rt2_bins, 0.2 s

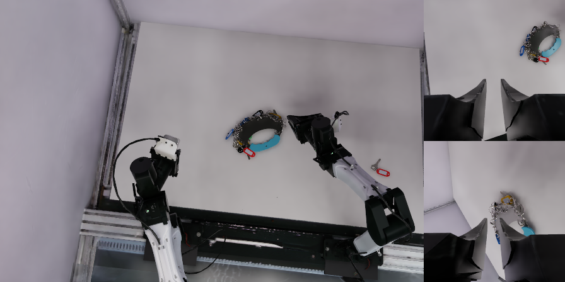R 419 -65 92, 73 27 -62, -52 -36 -77, 14. L 242 315 233, 87 -24 -43, -26 -97 2, 19. Camera 11 173 1369, 23 3 -97, 11 -99 0

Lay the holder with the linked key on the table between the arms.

0 125 126 137 115 122 138 212 128 128 128 128 128 128 195
